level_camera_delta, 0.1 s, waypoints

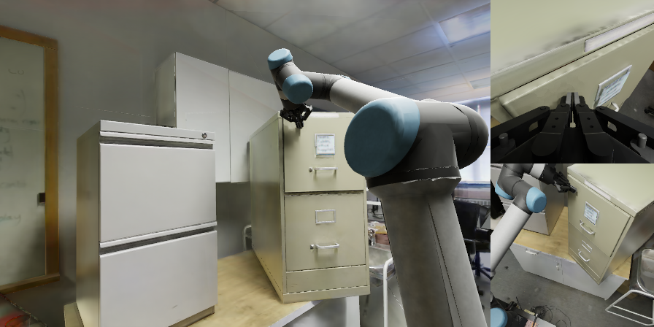R 221 -177 941, 37 58 73, 89 0 -46, 1. Camera 539, 0 -3 100, 100 2 0

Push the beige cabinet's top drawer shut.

R499500508499500501499
